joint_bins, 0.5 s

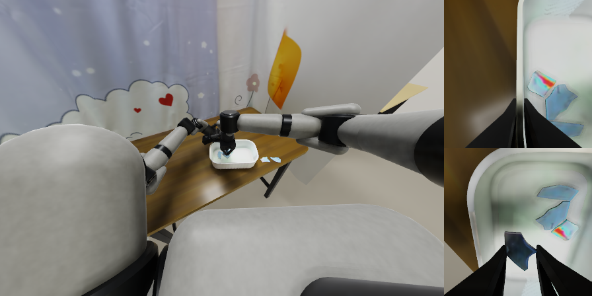R joints -58 16 -70 -99 -19 70 -76, 477 24 94, 0 -1 -100, 100 3 0, 29. L joints -29 24 -26 -83 -6 15 -73, 586 41 66, 1 -71 -71, -100 -1 0, 7. Torso joints 577. Base. Camera 66 56 549, 69 -1 -72, -3 -100 -1

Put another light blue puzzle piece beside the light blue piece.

128 162 133 108 133 116 128 67 128 128 128 128 128 128 128 8 128 128 128 128
